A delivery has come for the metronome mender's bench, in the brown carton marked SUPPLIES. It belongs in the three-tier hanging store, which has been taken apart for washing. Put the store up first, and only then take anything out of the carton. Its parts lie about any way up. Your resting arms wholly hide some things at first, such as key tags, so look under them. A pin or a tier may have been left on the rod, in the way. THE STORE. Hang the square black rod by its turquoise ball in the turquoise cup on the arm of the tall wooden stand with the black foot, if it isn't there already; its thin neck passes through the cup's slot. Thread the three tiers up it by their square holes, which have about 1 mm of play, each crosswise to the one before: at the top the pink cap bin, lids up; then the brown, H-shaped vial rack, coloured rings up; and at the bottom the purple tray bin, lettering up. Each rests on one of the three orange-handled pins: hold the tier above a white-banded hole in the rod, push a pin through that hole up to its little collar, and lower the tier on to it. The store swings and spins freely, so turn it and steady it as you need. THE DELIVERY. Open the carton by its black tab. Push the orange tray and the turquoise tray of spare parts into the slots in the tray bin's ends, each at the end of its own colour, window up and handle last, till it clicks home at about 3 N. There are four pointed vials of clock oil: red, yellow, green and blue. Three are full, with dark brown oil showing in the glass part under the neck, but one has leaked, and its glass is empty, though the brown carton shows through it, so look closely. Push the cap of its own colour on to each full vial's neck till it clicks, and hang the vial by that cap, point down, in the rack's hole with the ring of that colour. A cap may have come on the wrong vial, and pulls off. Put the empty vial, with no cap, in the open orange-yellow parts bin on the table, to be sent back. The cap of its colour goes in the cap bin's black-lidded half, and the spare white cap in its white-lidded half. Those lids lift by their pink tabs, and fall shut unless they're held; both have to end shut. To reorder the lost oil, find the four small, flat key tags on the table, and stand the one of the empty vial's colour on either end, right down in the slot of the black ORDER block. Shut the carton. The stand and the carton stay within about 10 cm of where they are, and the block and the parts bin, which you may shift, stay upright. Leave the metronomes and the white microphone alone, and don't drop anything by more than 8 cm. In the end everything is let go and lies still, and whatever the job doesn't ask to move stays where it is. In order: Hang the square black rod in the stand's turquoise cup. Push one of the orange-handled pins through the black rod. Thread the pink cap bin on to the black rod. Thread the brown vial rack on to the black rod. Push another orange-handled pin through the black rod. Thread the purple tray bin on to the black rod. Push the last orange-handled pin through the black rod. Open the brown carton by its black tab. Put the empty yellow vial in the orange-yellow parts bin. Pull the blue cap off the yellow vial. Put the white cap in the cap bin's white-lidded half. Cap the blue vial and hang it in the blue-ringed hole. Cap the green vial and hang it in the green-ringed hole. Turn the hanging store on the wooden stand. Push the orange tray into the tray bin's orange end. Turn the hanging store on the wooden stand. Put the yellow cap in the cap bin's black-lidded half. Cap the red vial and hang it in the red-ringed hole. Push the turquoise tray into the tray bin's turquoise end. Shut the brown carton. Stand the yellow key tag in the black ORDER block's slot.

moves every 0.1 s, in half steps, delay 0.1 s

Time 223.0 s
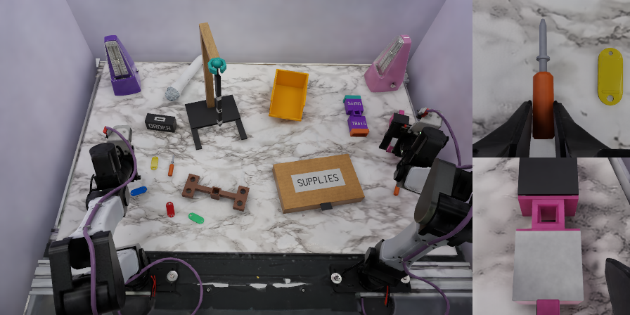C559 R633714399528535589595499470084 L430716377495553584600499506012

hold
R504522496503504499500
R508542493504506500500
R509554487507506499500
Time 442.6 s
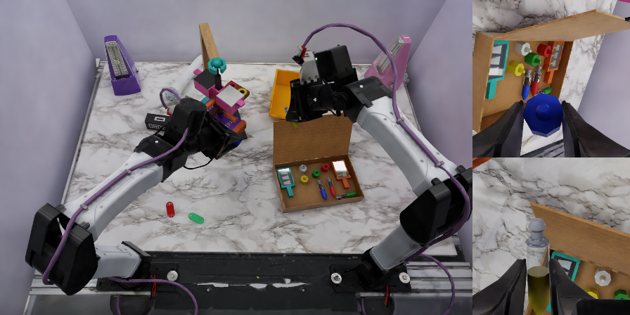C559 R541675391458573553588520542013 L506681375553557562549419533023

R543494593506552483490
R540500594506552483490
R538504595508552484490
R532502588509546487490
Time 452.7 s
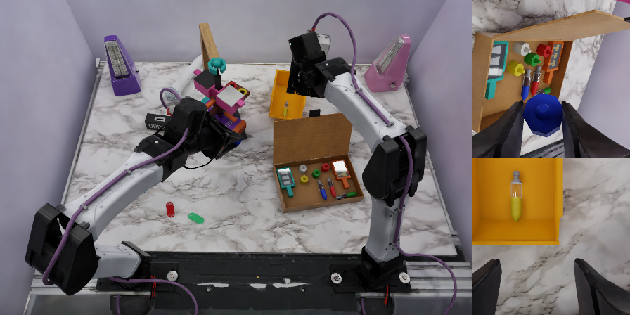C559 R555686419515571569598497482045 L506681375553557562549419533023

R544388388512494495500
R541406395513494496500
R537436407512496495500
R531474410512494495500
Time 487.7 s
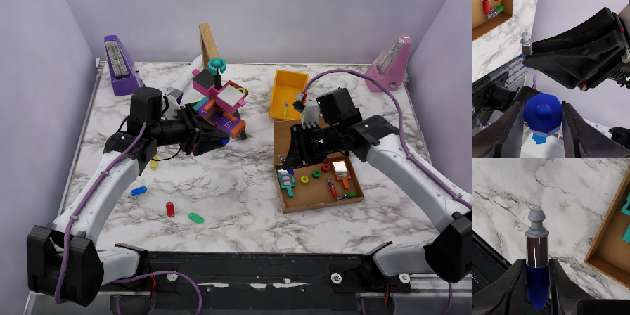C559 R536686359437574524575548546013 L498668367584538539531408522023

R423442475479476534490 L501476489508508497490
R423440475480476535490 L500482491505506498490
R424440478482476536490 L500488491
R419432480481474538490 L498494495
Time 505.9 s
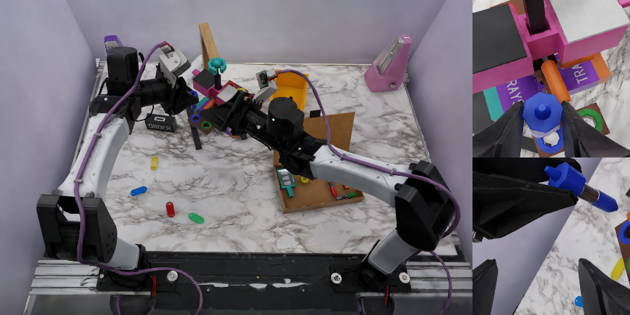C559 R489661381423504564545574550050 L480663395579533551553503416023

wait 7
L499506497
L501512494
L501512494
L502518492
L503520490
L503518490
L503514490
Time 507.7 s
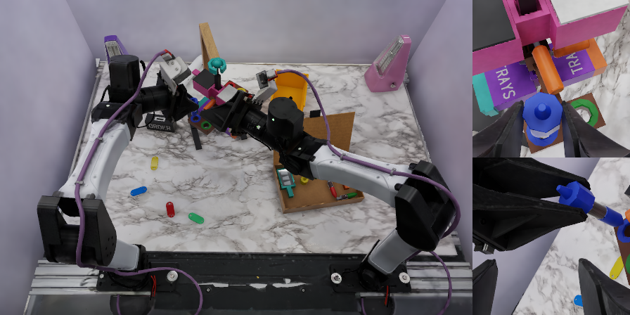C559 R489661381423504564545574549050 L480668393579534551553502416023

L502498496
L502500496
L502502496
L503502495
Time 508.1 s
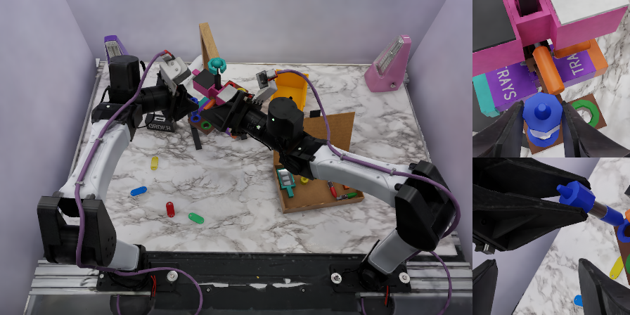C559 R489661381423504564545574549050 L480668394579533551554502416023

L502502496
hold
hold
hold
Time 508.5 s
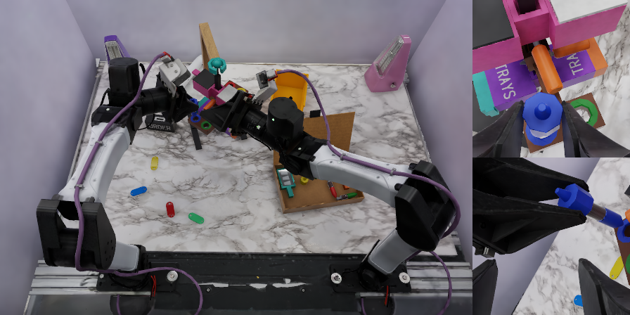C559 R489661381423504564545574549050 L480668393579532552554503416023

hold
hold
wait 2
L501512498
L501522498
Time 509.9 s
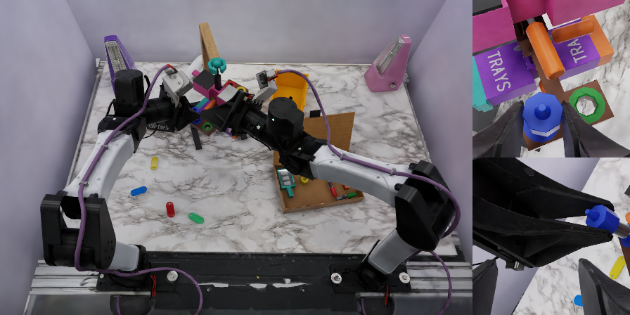C559 R489661381423504564545574549050 L480677393579533552554503416023

L493532510500504500490
L495530511
L495528511502502501490
L496528512
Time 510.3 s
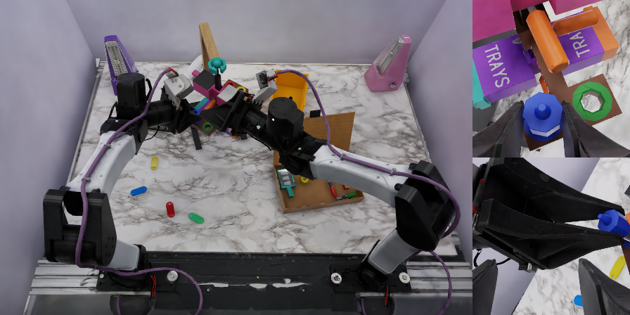C559 R489661381423504564545574549050 L480680393579533552554502416023

L495524511
L496518509
L496514509
L496512509
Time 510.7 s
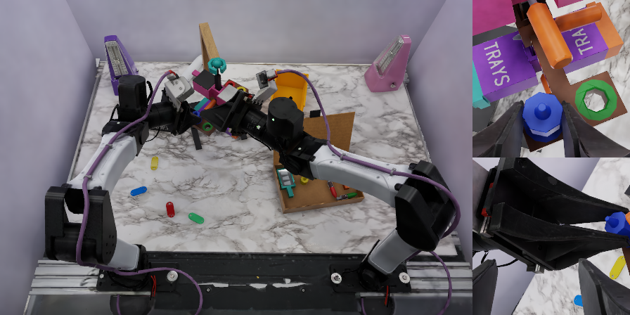C559 R489661381423504564545574549050 L481682394579533552554503416023

L496512507
L495514506
L496512504
L496506503
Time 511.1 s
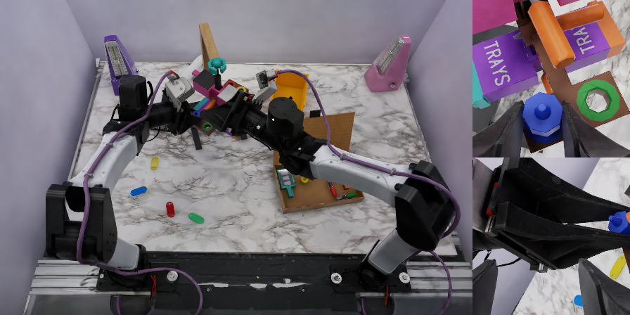C559 R489661381423504564545574549050 L480683395579533552554503416023

hold
hold
hold
hold
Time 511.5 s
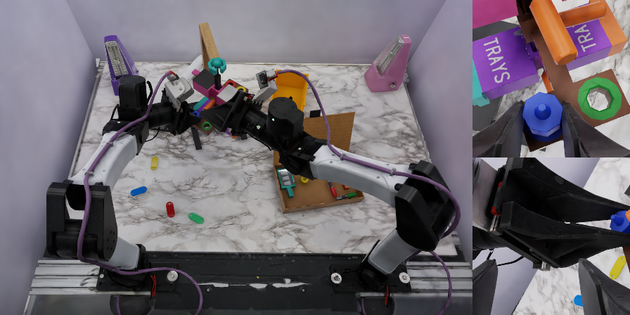C559 R489661381423504564545574549050 L480684395579533552554503416023

hold
R521506479 L500500500500500500514
R543512459499500497500 L500500500500498500511
R556512445 L500500500500498500509
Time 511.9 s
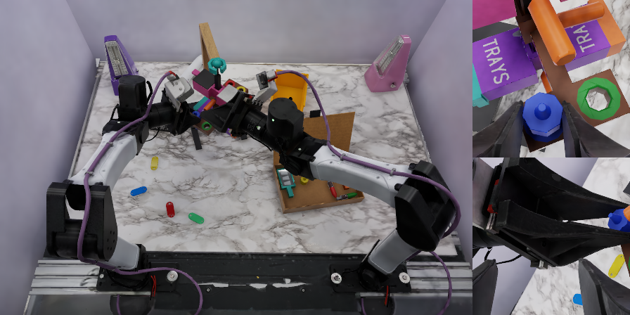C559 R490664380423506563546574548050 L480683395579533551553503415028

R566488439502500501500
R569476438
R557486448502500501500
R532484471502500501500 L494472495500498500500
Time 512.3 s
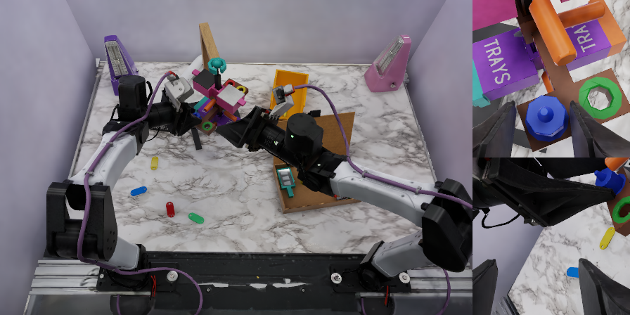C559 R500664371423506563546574548050 L480683395579533551553504415033

R507478495503500504500 L487442489503500499500
R496488503 L489442490
R496490503 L476428481
R496490503 L468430471
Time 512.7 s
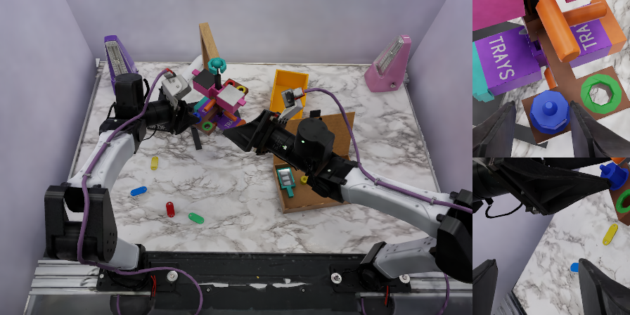C559 R503662368423505563545574549050 L478680395579533552555503416033

R496490504 L461454463498492499540
R496490504 L463472462496482498540
R496490503 L491492460495470497540
R496490503 L509512464491462496513
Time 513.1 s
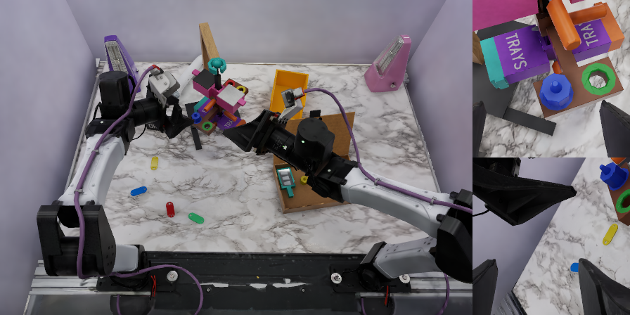C559 R503662368423505563545574549050 L473674391576531557558505419073

R496490503 L510514480491464496508
R496492503 L517504497496468496500
R496496503 L509500509500470496500
L510504507501474498500
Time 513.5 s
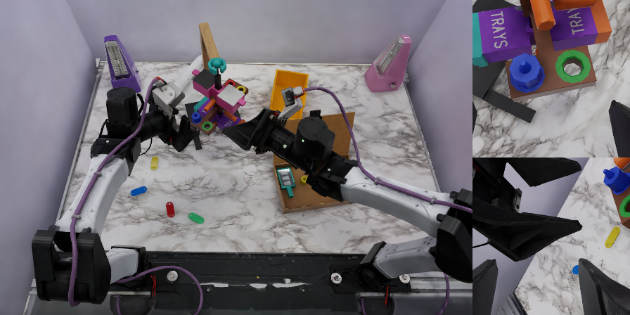C559 R502661369423504564545574550050 L475678386569533564568500427083

L511500505502476496500
L508494506504478497500
L508492506504478497500
L509492504504480497500
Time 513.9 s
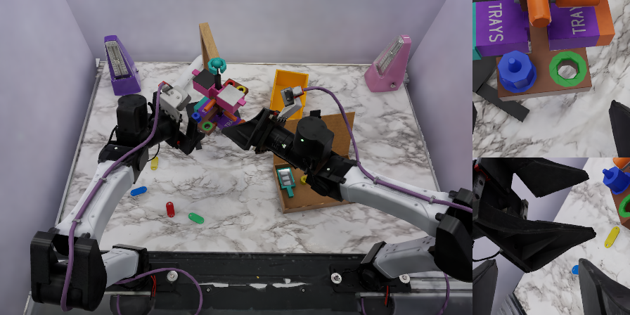C559 R502661369423504564545574549050 L478680385564534569574498433083

L506490505505482498500
L502488505505486498500
L499486506505490498500
L497484505505492498500
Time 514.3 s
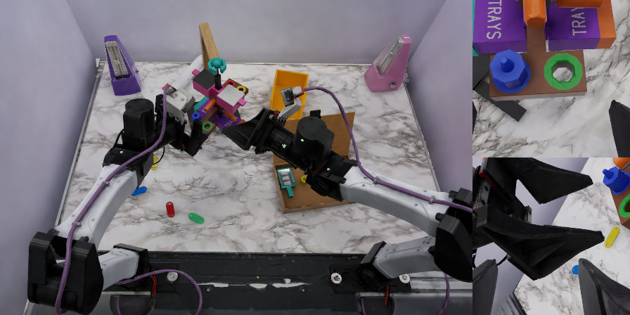C559 R502661369423504564545574549050 L479682385560535572577498437083

L500484504505494498500
L501484503505494498500
L501484503505496498500
L501486503
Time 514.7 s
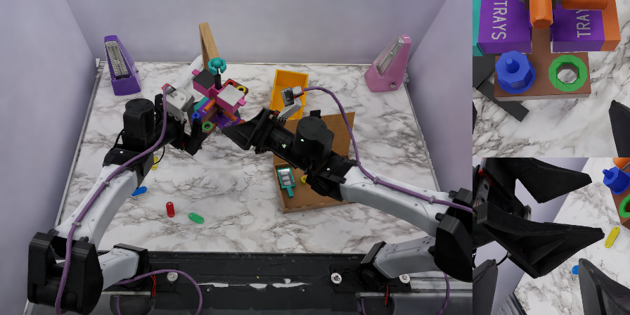C559 R502661369423504564545574549050 L479681386559534574579498438083

L501490503
L501496503
hold
hold
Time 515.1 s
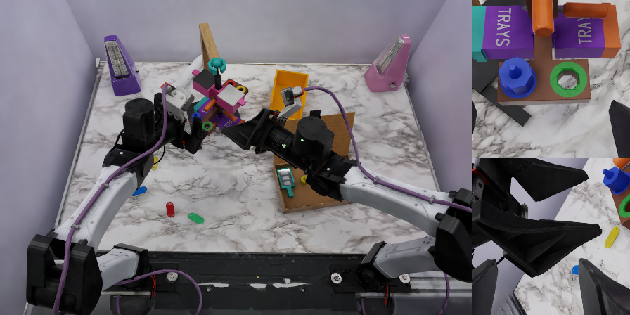C559 R502661369423504564545574549050 L479680386558532575579499439083

hold
L507520508501498498500
L511538514504498497500
L512546517504498496500
L513548524504496496500
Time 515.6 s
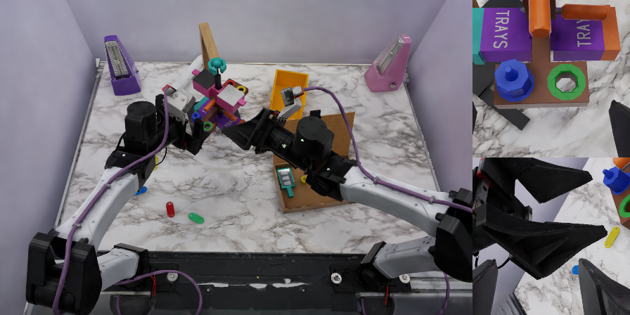C559 R502661369423504564545574549050 L480682386558531575579499439083

L513532527507496495500
L515518528509496496500
L511510523509498496500
L509504522506498496500
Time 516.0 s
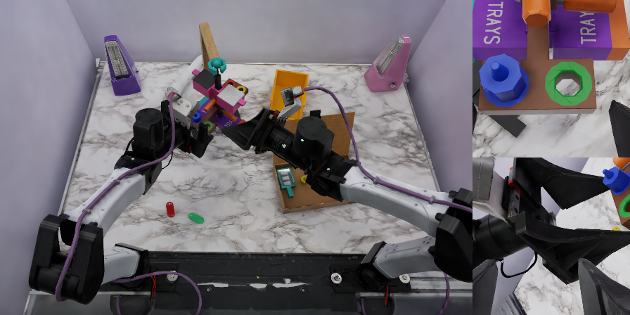C559 R502661369423504564545574549050 L482688389558529576580499440083

L508502520
L511504519503498499500
L513504520
L512500521503500499500
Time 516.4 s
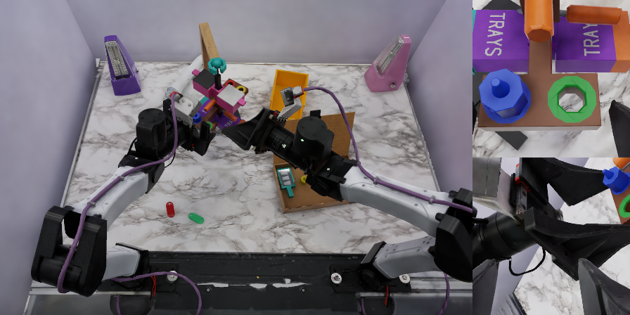C559 R502661369423504564545574549050 L483688391557527577580499441083

L508496520
L505492518
L504486515
L504484513
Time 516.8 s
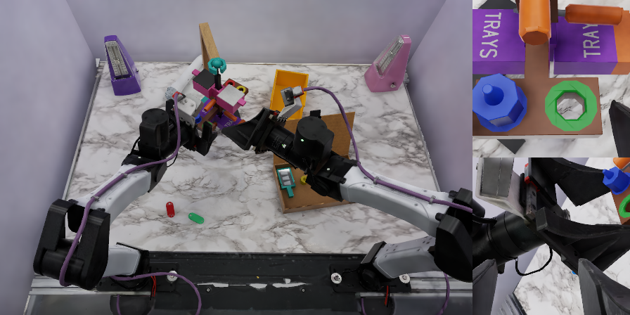C559 R502661369423504564545574549050 L484690392558527577580499440083

L503486513
L503488513
L504488511
L503492508
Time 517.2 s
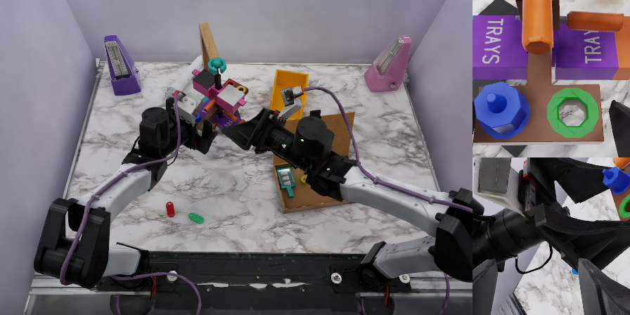C559 R502661369423504564545574549050 L485689393558526577580499440083

L501496503
hold
hold
hold
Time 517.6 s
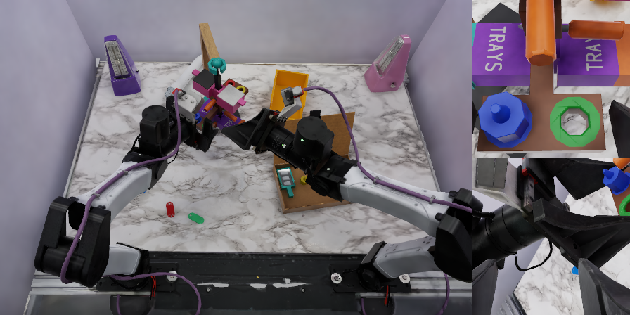C559 R502661369423504564545574549050 L485688393558525578580500440083

L500502500500500500474
L500502500500500500474
L500502500500500500481
L500502500500500500488
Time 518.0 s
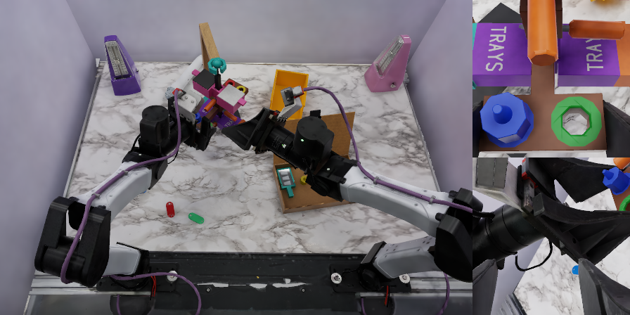C559 R502661369423504564545574549050 L485688394558525578580500441070

L500502500500500500488
L500502500500500500488
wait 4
L490506502499516502490
L484508505498530504490
L485508504498532504490
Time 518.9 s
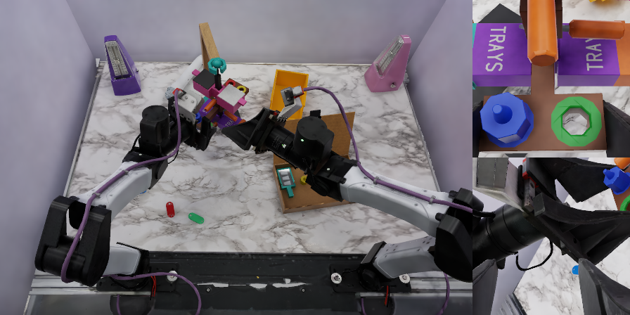C559 R502661369423504564545574549050 L485688394559525577579499439070

L485508504498536504490
L489506499495536502490
L488506501495536502490
L490504502496534500490
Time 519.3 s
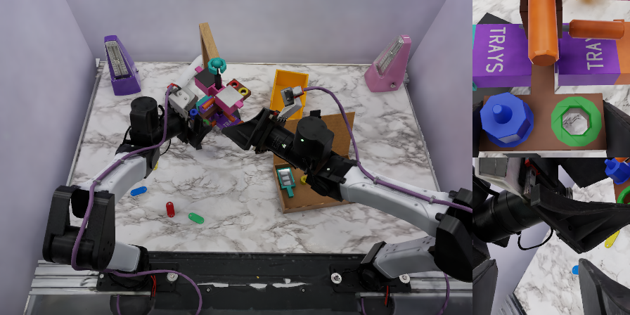C559 R502661369423504564545574549050 L483688396570524567569501427070

L493502501496532500490
L494500504496530498490
L495500502496524500490
L493500496496518500490
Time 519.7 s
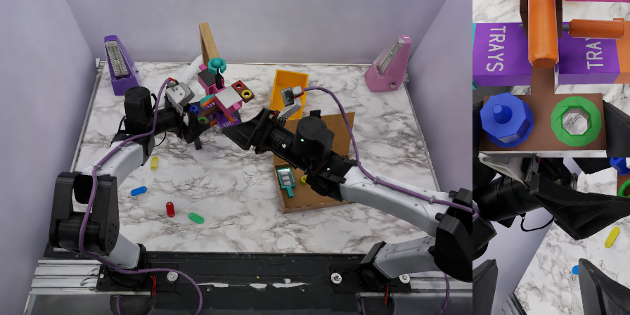C559 R502661369423504564545574549050 L482688398579524556558501418070

L493500492496510500490
L492500489496506500490
L493500492497506501490
L493500492
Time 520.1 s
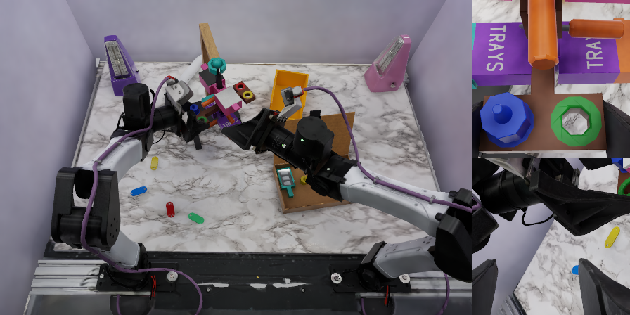C559 R502661369423504564545574549050 L482688398581524553555500416070

L495500493
L496500494
L500500496
hold
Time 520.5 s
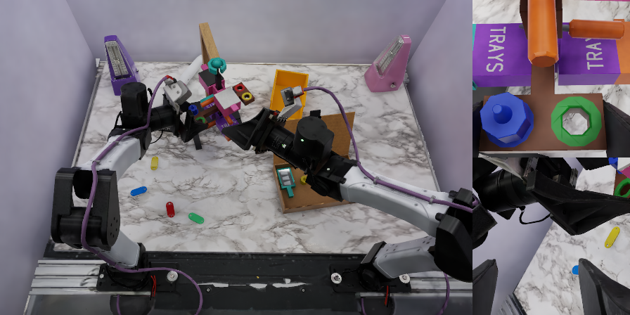C559 R502661369423504564545574549050 L481688398582525551553499415070

hold
hold
hold
R526514497506490487481 L501500498498500499514
R549530495510478476481 L501500498498500499514
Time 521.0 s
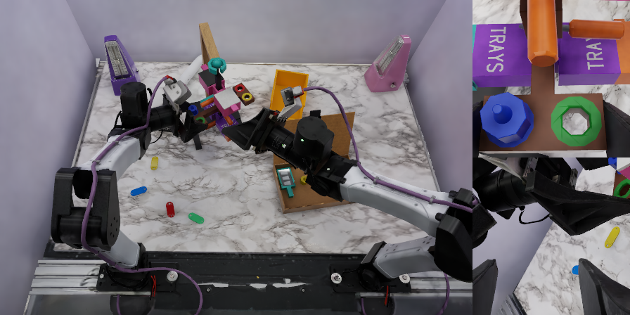C559 R502661369423504563545574550048 L481688398582525551553499415071

R570544490513468464486 L501500498498500499513
R583560481514462458500
R575562466514456453500 L483498485
R565564459514452453500 L465498467
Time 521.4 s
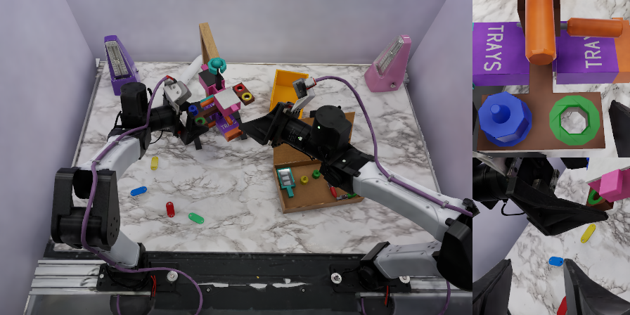C559 R512661372419507558548565559032 L481688397583525550552499415083

R566576457511450452500 L450494457
R568576458509450451500 L444492450
R570574459508450453500 L466496465
R571574457507450454500 L484504483
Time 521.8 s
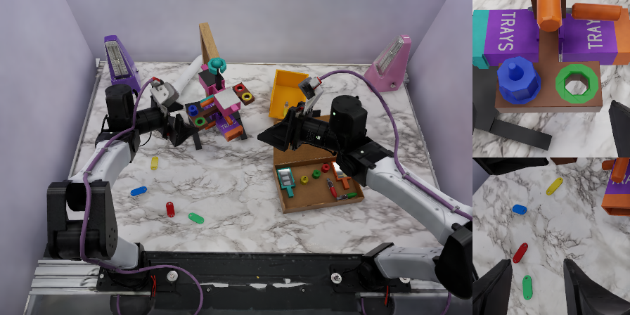C559 R523669371413522545549551571032 L474684394582523553554501416083

R571576455505450453500 L498514490494504499500
R573582456503452454500 L501514494
R573584456500452455500 L499510497
R577586453499452457500 L498510499
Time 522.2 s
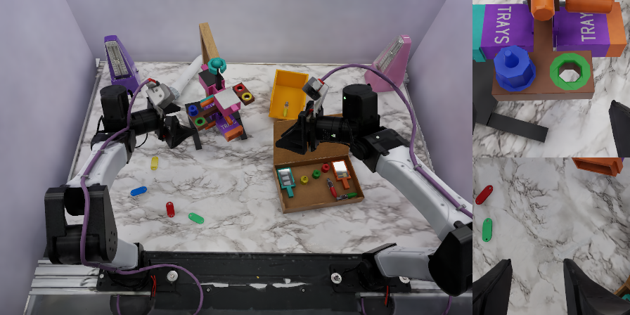C559 R533674370413537533546534582032 L473684392583524551553500415083

R580586452498454454500 L498510499
R584584452498456454500 L498510499
R562564452496464467500 L498510499
R563562451495464469500 L498510499
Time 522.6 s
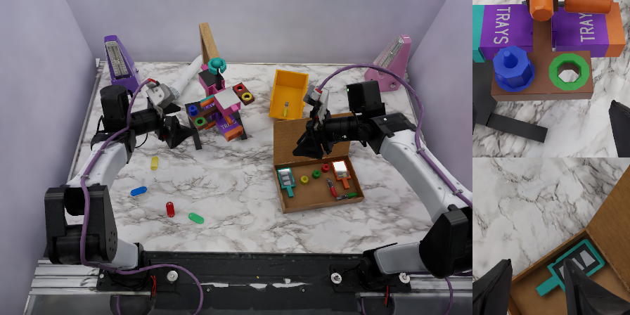C559 R544683369419554522538520590032 L473684392583524551553500415083

R567560451496464467500 L498510499
R578564456497462461500 L498510499
R585568455496460458500 L500508500
R586570449495460457500 L501506498
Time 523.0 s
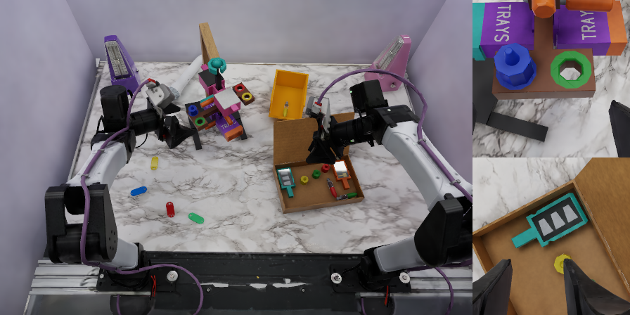C559 R553690368426566514527510596032 L473685392583524551553499415083

R588570445494458459500 L501504498
R588570441492458458500
R587572438489458459500
R566560439484468470500
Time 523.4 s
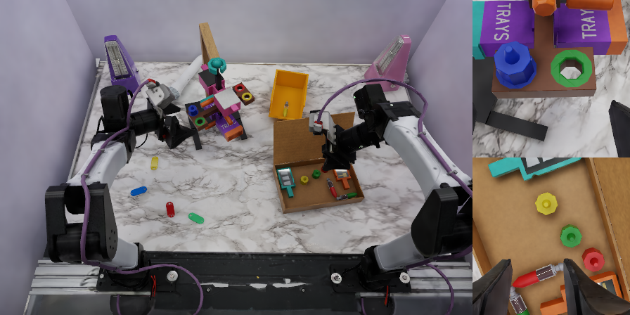C559 R565698366440580508512499599032 L473685392583524551553499415083

R567560437484470470500
R571562435485468468500
R556554436483474476500
R557550444486474475500
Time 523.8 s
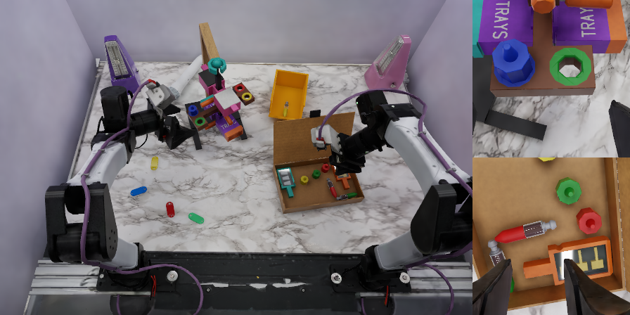C559 R574703365453588504498494600032 L473686392583524551553499415083

R553542452489476477500
R552542454492476476500
R540536455490482484500
R533532452489484486500
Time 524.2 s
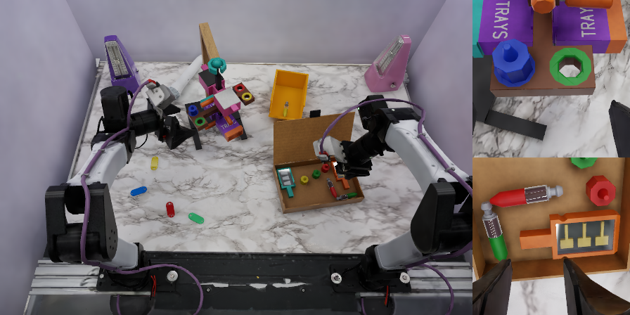C559 R581708364464593503487492599032 L473686392583524551553499415083

R529526452488488488500
R526526448486488488500
R524524447485490490500
R522524446484490492500
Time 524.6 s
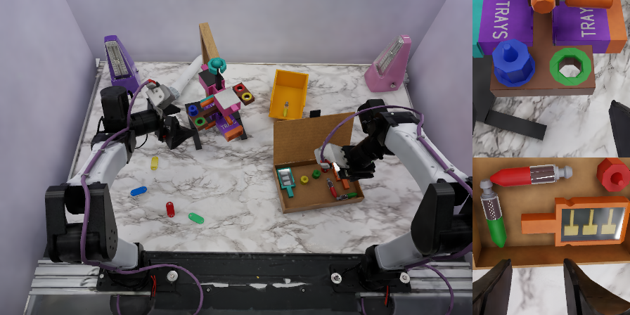C559 R584710364471596502481492598032 L473686392583524551553499415083

R522524446484490492500
R522522446484490492500
R520520447483492494500
R514516449484494496500
